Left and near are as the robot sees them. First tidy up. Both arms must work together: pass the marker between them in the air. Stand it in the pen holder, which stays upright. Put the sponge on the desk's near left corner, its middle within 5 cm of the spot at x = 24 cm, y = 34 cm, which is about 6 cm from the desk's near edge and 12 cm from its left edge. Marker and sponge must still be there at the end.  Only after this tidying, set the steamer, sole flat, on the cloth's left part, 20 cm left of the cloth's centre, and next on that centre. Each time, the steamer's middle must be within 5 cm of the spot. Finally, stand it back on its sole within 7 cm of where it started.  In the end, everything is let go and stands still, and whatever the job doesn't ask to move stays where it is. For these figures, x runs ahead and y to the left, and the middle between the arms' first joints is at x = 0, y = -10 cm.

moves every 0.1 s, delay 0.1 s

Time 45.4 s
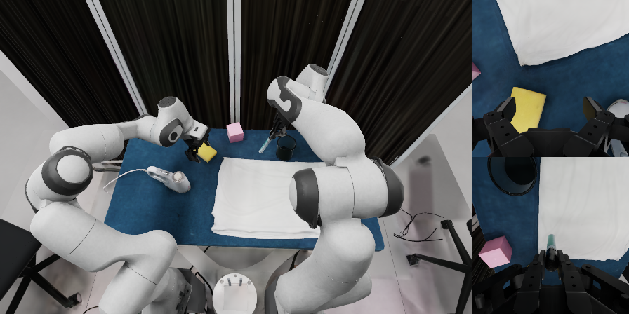C559 R536728413467594492501492400015e552628305 L460761412528596494457507410085e386651323

R529501532495500487490 L495513527502510512500
R530501533495500487490 L496513528502510512500
R529501532495500486490 L497513527503510512500
R528500532495500486490 L497513527503510512500
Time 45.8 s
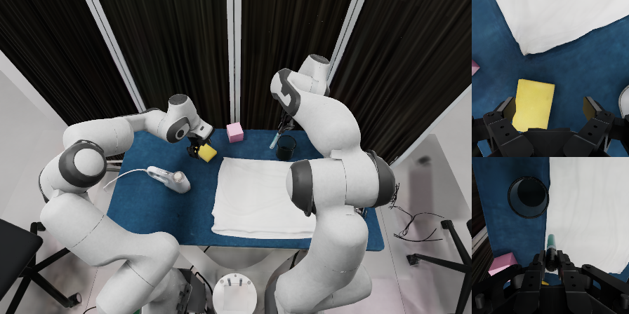C559 R546727420477597489501489401015e552633312 L459766418517598496449506414085e392653329

R525500530496501487490 L498513525502509510500
R520501526496501489490 L499511521501508508500
R517501522496501490490 L499509519500507507500
R514501518497501491490 L499509517500506505500
